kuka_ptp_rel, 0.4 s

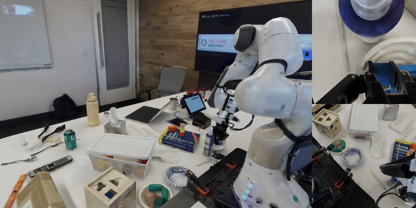R joints -57 48 5 -114 14 150 45, 349 -384 62, 3 27 -96, 93 -36 -7, 28. Camera -93 563 667, 69 -64 -35, -67 -74 4

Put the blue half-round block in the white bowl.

PTP_REL {A1 0.31, A2 0.15, A3 -0.07, A4 0.75, A5 -0.10, A6 -0.60, A7 0.41}
GRIP(0.0)
